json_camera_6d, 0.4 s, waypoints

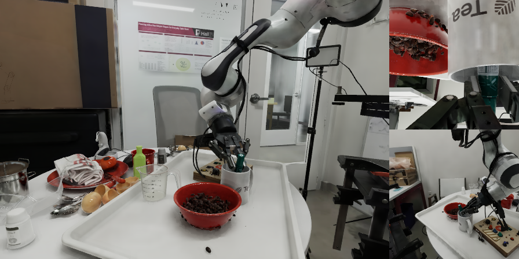R 120 100 580, 19 73 -66, 97 -3 24, 22. Camera 315, 2 -98 -18
{"arm": {"position": [0.120, 0.100, 0.580], "rotation": [-0.153, 0.681, 0.716, 0.970, -0.033, 0.239], "gripper": 0.022}}

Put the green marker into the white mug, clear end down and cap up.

{"arm": {"position": [0.121, 0.101, 0.581], "rotation": [-0.153, 0.681, 0.717, 0.970, -0.034, 0.239], "gripper": 0.038}}
